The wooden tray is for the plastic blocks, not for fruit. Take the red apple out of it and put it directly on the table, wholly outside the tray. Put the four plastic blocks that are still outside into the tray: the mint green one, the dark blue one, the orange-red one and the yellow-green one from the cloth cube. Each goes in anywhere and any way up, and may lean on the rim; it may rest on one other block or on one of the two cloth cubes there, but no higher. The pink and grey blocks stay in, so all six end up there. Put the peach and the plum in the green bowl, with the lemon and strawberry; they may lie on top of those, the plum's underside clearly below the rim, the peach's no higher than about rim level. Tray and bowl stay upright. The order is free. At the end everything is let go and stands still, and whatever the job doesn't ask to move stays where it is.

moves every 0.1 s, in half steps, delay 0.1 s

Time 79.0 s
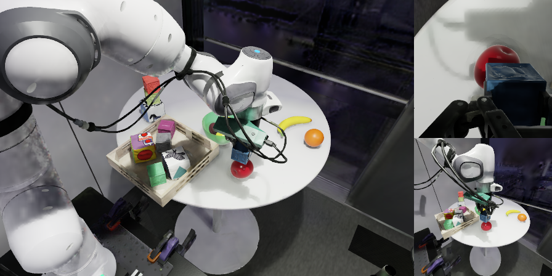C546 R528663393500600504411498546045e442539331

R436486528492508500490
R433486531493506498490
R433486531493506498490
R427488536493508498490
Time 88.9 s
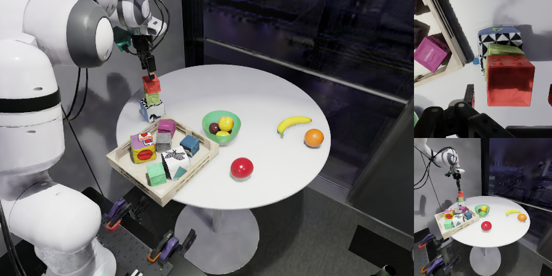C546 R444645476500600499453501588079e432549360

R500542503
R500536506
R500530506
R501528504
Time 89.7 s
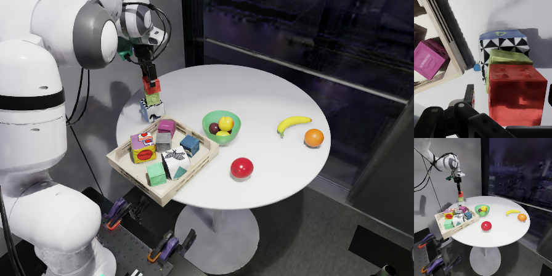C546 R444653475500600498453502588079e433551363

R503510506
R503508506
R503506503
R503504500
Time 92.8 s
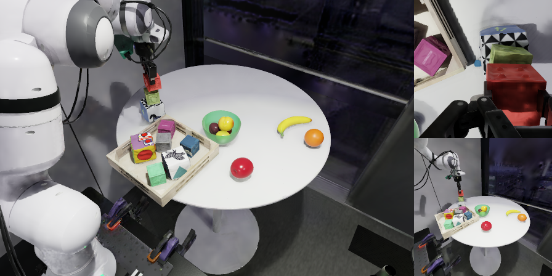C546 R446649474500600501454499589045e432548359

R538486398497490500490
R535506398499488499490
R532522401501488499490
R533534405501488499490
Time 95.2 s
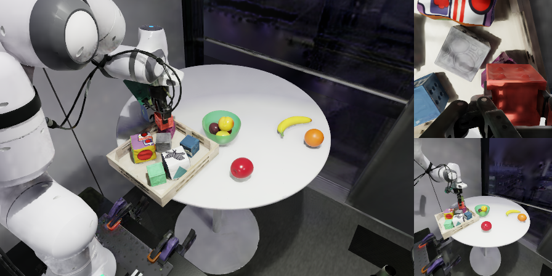C546 R458672443498600500447499585045e432542346

R508506509502494496490
R507506507500494497490
R505506506
R504504504
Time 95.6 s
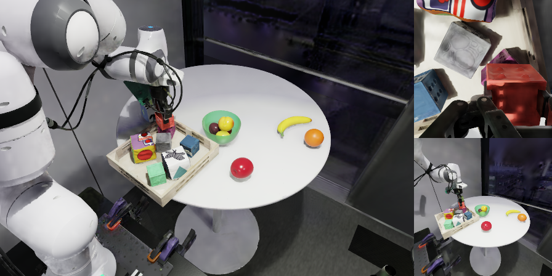C546 R459672443500600500445500583045e433542347

R503500506
R501498504
R501498504
hold
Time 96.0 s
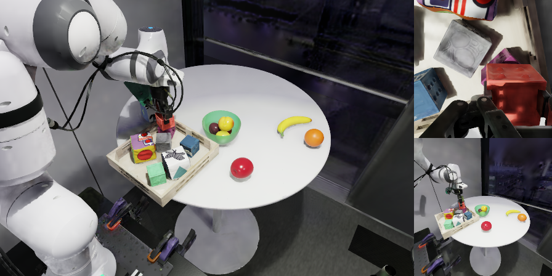C546 R459673443500600500444500583045e433542347

hold
hold
hold
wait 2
R500498497500502500521
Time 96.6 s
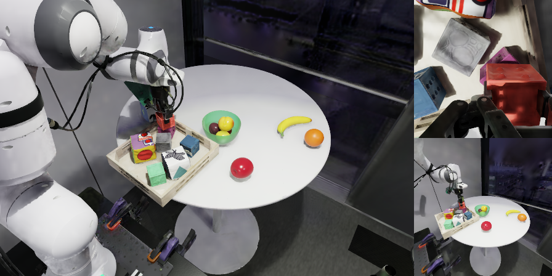C546 R459673444500600500444500583045e433542348

R500496497500502500521
R499472499500502500521
R499448499500500500514
R491406508500500500505
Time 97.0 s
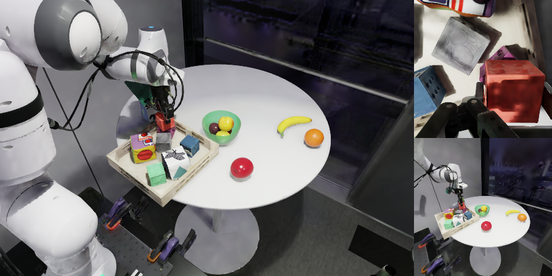C546 R460672444500600501444499583064e433542347

R481370517
R466376537499506501514
R451400553500512503514
R440432565498516504510
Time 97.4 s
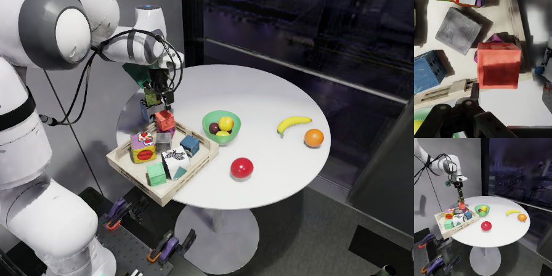C546 R460657449502600501444500583073e430540344

R449464551497516506500
R452488560497520506500
R453504570496526504500
R451510580496528504500
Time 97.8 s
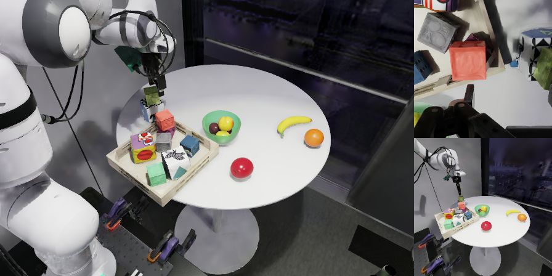C546 R454649456501600502448499585079e430541345

R455512573497524503500
R462520562496522501500
R469524549496520501500
R475524541496518501500
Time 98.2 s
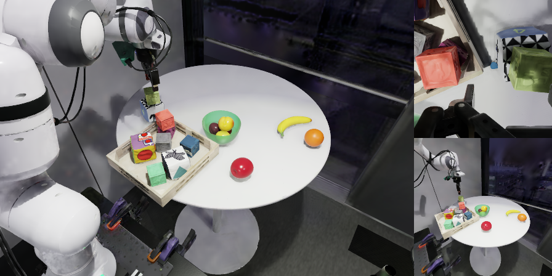C546 R448651467500600501457499590079e431545354

R477522534497514500500
R480518529497512500500
R482514522497512500500
R482512519497512500500
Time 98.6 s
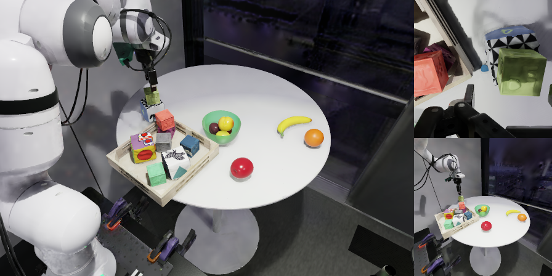C546 R446655472500600501462499592079e432548359

R484512518497510500500
R482512516497510500500
R484510515497510500500
R485508511497508500500
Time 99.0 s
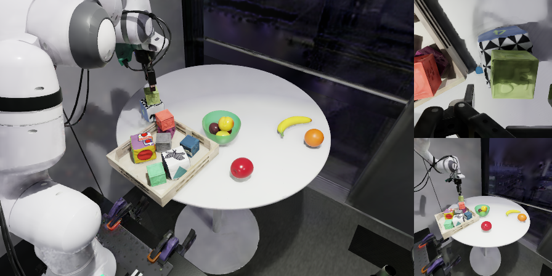C546 R445656475500600501464499593079e433550361

R488504505497508500500
R491502502497506500500
R492500500497506500500
R492498500497506500500
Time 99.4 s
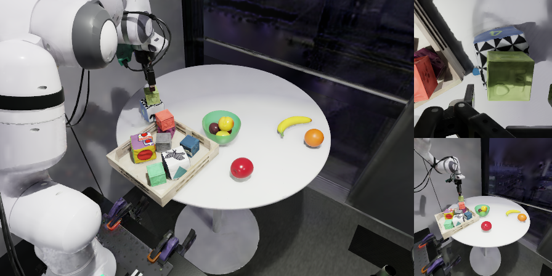C546 R444657476500600501465499594079e433551363

R490498498497506500500
R492500500
R494500500
hold
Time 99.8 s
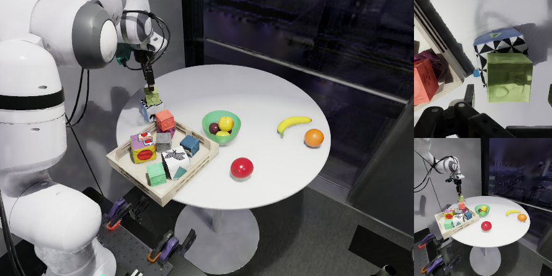C546 R444657476500600500467500594079e433551363

hold
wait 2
R500518500
R500532500
R500542500
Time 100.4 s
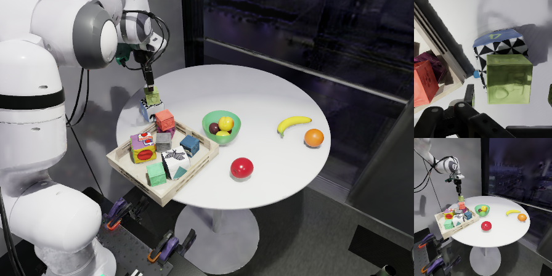C546 R443658476500600499468500595079e433552363

R500544503
R500540506
R500532506
R500526506506498497500
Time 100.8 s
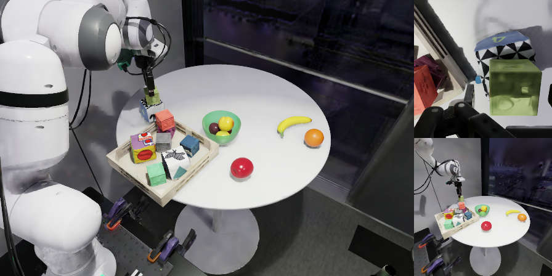C546 R443664475499600497468502595079e434554365

R501522504506498497500
R500522503506498497500
R500522503
R501518501
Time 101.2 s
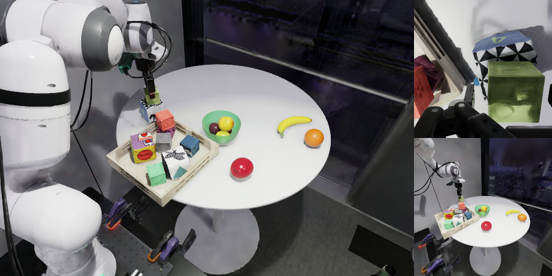C546 R443667476500600497467502594079e434555367

R500512500
R500508500
R500504500
R500504500
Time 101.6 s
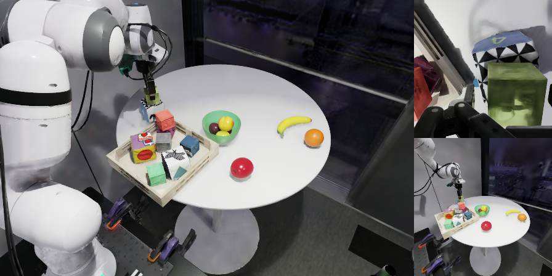C546 R443668476500600497467502594079e434555367

hold
hold
R499500496
R500496494
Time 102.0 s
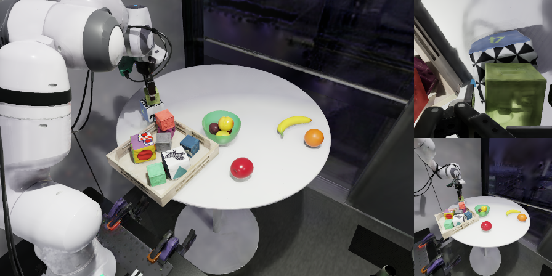C546 R443669476500600499467501594079e434555367

R500492494
R502492496
R500492497
R500496497
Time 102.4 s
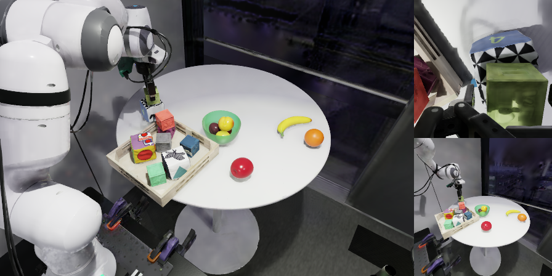C546 R443669476501600500467500594079e434555367

hold
hold
hold
hold
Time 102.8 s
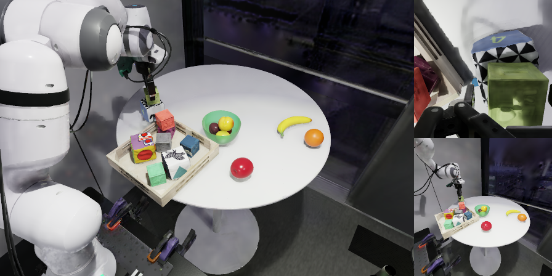C546 R443668476501600500467500594079e434554366

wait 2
R499500501499500501460
R499500501499500501460
R499500501499500501460
R499500501499500501460
